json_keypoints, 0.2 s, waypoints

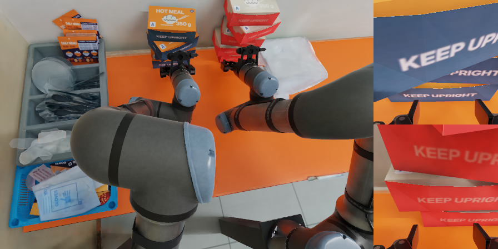R 745 -287 58, 81 0 -58, 0 -100 0, 70. L 746 -27 57, 81 0 -58, -1 -100 -1, 70. Camera 187 83 770, 36 -15 -92, -17 -98 9
{"right": {"points": [647.3, -287.3, 128.2, 745.0, -242.5, 58.6, 744.8, -332.0, 58.2]}, "left": {"points": [648.4, -26.0, 127.0, 745.6, -71.3, 57.0, 746.5, 18.3, 57.6]}}

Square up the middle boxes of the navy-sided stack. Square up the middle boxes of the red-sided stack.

{"right": {"points": [604.8, -294.8, 165.4, 704.7, -244.2, 98.8, 704.5, -346.0, 98.9]}, "left": {"points": [594.5, -33.4, 168.5, 694.8, -88.3, 103.6, 696.0, 19.3, 103.5]}}
